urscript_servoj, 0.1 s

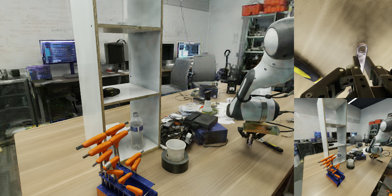R joints -33 45 -13 -107 13 166 3, 462 -512 34, 11 -24 -96, 84 55 -4, 16. Camera 90 445 543, 78 -56 -29, -59 -81 0
servoj([-0.5791, 0.7899, -0.2306, -1.8667, 0.2295, 2.8998, 0.0500])
rq_move(209)

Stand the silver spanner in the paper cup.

servoj([-0.5671, 0.7798, -0.2460, -1.8649, 0.2188, 2.8695, 0.0560])
rq_move(255)
